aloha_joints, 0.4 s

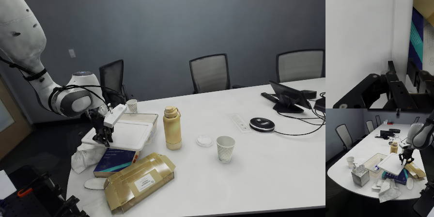R joints -8 21 9 -146 -5 170 -106, 461 28 167, 6 5 -100, -94 -32 -8, 26. Camera 141 -562 628, 71 54 -46, 56 -82 -11
[-0.147, 0.359, 0.158, -2.547, -0.079, 2.959, -1.847, 0.30]

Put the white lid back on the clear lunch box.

[-0.058, 0.423, 0.137, -2.358, -0.098, 2.813, -1.764, 0.00]
